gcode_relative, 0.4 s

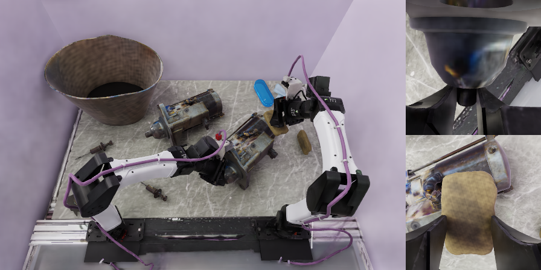R 346 -286 222, 53 37 -76, 38 -91 -18, 52. L 157 -75 104, 9 -67 -73, -61 -62 49, 22. Camera -165 20 960, 52 -3 -86, -1 -100 3

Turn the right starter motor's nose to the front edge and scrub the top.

T1 G91 G1 X0.0 Y0.0 Z0.0 A0.0 B0.0 C0.0 S34.8
T2 G91 G1 X-17.1 Y-34.9 Z3.8 A-0.6 B0.4 C8.9 S0.0
